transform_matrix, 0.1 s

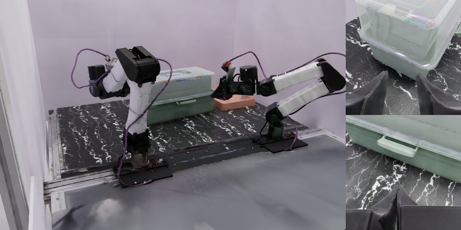R 224 -117 165, 85 51 -13, 51 -86 4, 0. L 345 262 200, 62 -78 -5, -79 -62 0, 40. Camera -919 553 583, 86 -35 -37, -38 -93 0
right matrix: 0.092 0.513 0.853 0.224 0.099 -0.857 0.505 -0.117 0.991 0.038 -0.130 0.165; gripper: 0.000
left matrix: 0.034 -0.786 0.618 0.345 -0.040 -0.619 -0.785 0.262 0.999 0.002 -0.053 0.200; gripper: 0.040

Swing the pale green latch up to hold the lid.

right matrix: 0.047 0.419 0.907 0.246 -0.017 -0.908 0.420 -0.084 0.999 -0.035 -0.036 0.149
left matrix: 0.036 -0.785 0.619 0.345 -0.040 -0.620 -0.784 0.262 0.999 0.004 -0.053 0.200
